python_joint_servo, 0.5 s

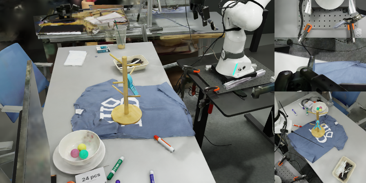R joints -1 -44 4 -147 1 87 2, 245 14 437, -27 -4 -96, 0 100 -4, 89. Camera 918 1086 892, -25 -78 -58, -95 30 0
arm.servo_j([-0.016, -0.765, 0.071, -2.564, 0.019, 1.526, 0.037])
arm.gripper.move(0.089)

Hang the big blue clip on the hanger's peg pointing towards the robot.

arm.servo_j([0.018, -0.720, 0.041, -2.597, 0.019, 1.771, -0.103])
